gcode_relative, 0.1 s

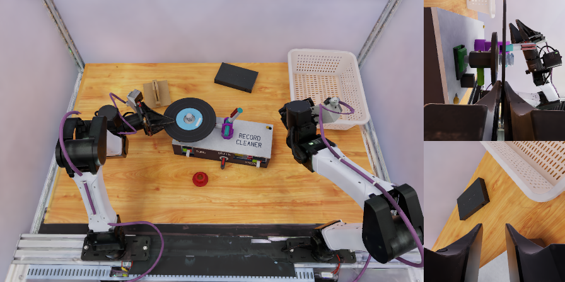R 396 -226 197, 89 -28 -35, -45 -56 -70, 27. L 381 160 149, 41 -91 0, -1 0 100, 3. Camera -171 17 974, 50 1 -87, 1 -100 0

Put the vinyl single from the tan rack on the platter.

T1 G91 G1 X0.0 Y0.0 Z0.0 A0.0 B0.0 C0.0 S27.7
T2 G91 G1 X0.1 Y0.0 Z-1.2 A0.0 B0.0 C0.0 S0.0
